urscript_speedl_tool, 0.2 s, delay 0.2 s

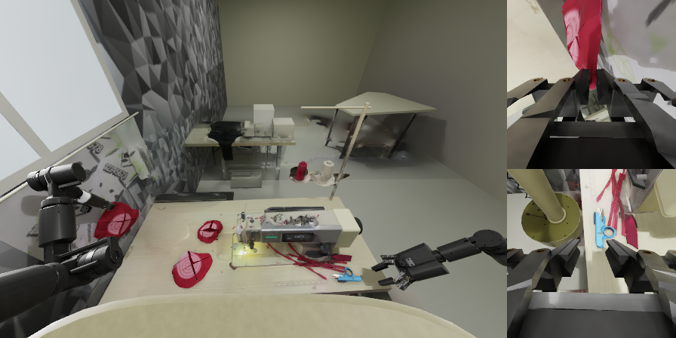R 499 748 281, -57 82 3, 5 0 100, 39. L -674 613 527, -19 86 47, -90 -34 26, 9. Base. Camera 844, 0 61 80, 100 0 0

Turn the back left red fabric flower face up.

speedl(in_tool([0.000, 0.000, 0.000, 0.00, 0.00, 0.00]), a=5) # right
rq_move(129) # right
speedl(in_tool([0.000, 0.000, 0.000, 0.00, 0.00, 0.00]), a=5) # left
rq_move(230) # left
set_base([0.000, 0.000, 0.00])
